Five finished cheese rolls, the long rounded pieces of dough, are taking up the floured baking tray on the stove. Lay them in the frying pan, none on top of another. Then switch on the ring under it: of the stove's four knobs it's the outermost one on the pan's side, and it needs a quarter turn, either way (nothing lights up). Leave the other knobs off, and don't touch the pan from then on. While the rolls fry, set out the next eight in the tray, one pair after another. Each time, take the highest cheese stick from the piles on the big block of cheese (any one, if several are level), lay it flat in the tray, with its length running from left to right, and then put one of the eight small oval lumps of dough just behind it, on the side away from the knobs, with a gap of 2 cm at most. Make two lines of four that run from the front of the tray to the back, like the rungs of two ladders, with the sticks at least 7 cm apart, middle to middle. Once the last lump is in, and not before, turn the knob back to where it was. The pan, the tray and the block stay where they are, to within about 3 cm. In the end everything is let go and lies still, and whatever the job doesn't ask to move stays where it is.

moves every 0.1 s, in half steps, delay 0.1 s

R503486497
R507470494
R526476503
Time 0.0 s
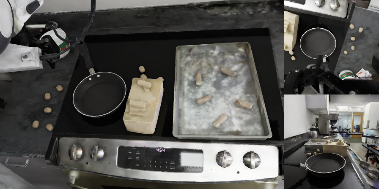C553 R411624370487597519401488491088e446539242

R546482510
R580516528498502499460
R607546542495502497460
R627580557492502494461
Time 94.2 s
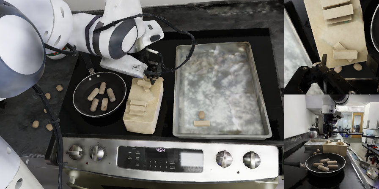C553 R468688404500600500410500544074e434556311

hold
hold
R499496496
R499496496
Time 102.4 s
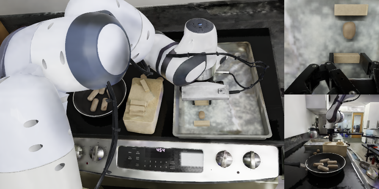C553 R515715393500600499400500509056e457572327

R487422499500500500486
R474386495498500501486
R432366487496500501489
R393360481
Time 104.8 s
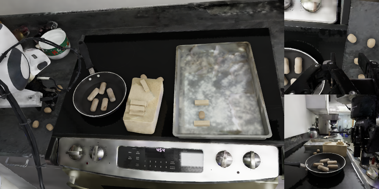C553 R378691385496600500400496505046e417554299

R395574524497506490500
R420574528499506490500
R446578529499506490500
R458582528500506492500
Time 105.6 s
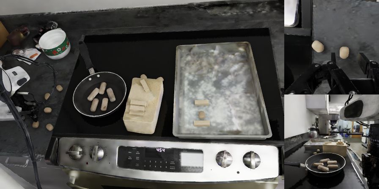C553 R361706386498600499400498505046e405567306

R492534517501508498500
R496520509501508498500
R496516507501508498500
R498514507499508498500
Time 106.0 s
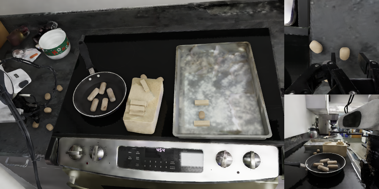C553 R360709387499600500400499505046e403569307

R498514507499508498500
R498514507499508498500
R498514507499508498500
R498514507499506498500
R498514507
R498514507
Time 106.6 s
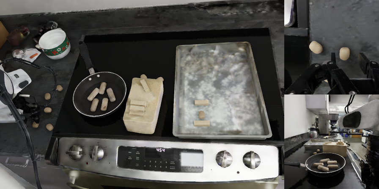C553 R360710387499600499400499507046e403570307

R498510507
R499506504
hold
hold
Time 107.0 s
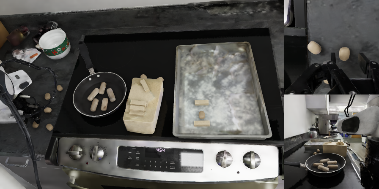C553 R360712388500600500400500508046e402571308

hold
R502498499
R503498497
R503498497
R503498497
R503498497
R503498497
R501498498
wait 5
R500514500500504500500
R500530500502508499500
R500536500502508499500
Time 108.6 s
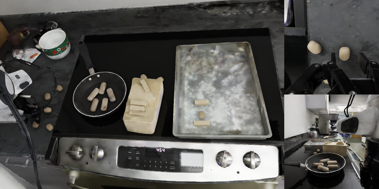C553 R360712388500600499400500509046e402572308

R499540502502508499500
R495532505502506499500
R492524508502504501500
R490516511505504503500
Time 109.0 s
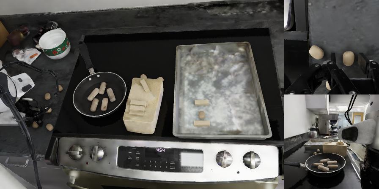C553 R361715387501600498401502510046e402573309

R490512511505504503500
R490512511505504503460
R490512511505504503460
R492512508503504503460
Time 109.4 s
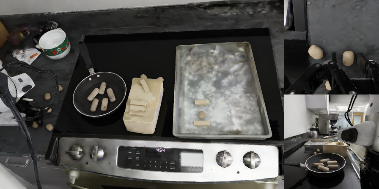C553 R361716387501600499401501510039e401573309

R493510504502504501466
R495506503501502502475
R497502503501502502485
R498484501501500502486
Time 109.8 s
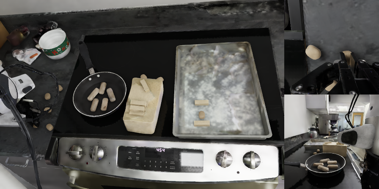C553 R360717388500600499401500512014e401574309

R500466500500500500486
R525432500
R551398499
R605382497
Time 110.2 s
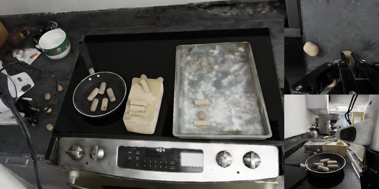C553 R360713391499600502401499513014e403572309

R650378489495496497490
R685396479493492498490
R702412473493492496490
R707432467493490496490
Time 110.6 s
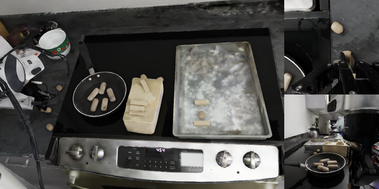C553 R377700396499600503401498515014e410563307

R702444466493490498490
R696452466493490498490
R693458469494490500490
R689460472496488499490
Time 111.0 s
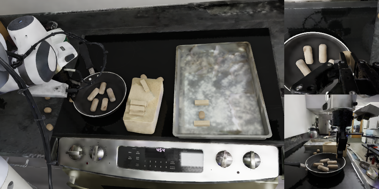C553 R411694398500600502401500515014e424555305

R686462475496488499490
R684462475496490499490
R682462476496490501490
R680464476496490501490e576474484
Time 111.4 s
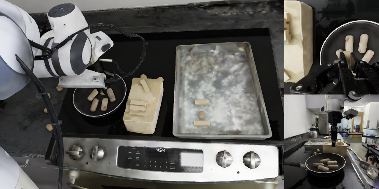C553 R439690400501600502401500515014e434553306

R678466477494488502490
R676470477494488502490
R671472481492488502490
R669478488492490502490
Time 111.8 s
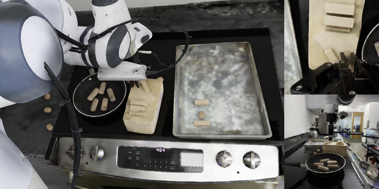C553 R468688400501600502401500514014e443552307

R669486496494490502490
R670506500494490502490
R667524505494490502490
R644540505492492502490
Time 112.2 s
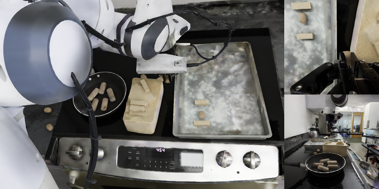C553 R496686400501600503401501513014e451555311

R620550507493492504490
R585558508495492503490
R558562509495492503490
R535572507495492503490
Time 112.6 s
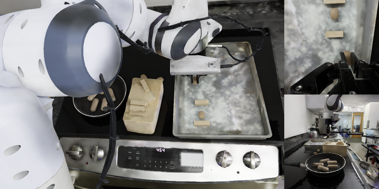C553 R513695400502600501401501513014e458562318

R522580506497492503490
R513580509499492502490e528550536
R509576510501492502490e527548532
R507560511501492502490
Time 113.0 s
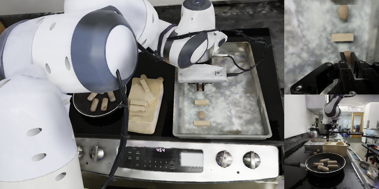C553 R515707401501600499401501512014e461570324

R508542512501492502490
R507524511501494502490
R505512509502494501490
R502502499502494501490
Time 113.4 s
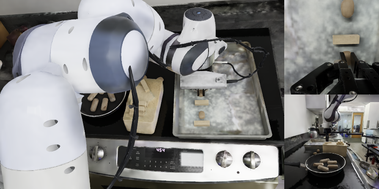C553 R516714402501600499401501512014e463574327

R500498492502494501490
R500494492501492502490
R499492490501492502490
R499492490501494502490
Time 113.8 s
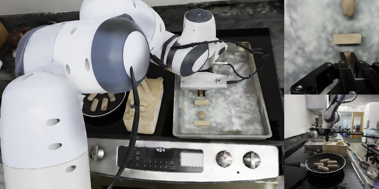C553 R516715402501600499401501512014e463575328

R499492490501494502490
R499492490501494502490
R497492490501494502490
R498492492
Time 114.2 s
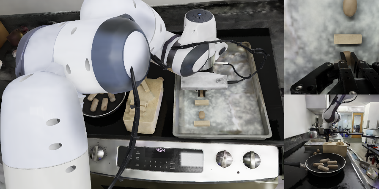C553 R516715402501600499401501511014e463575328

R496492493
R494492493
R494492493
R495492495
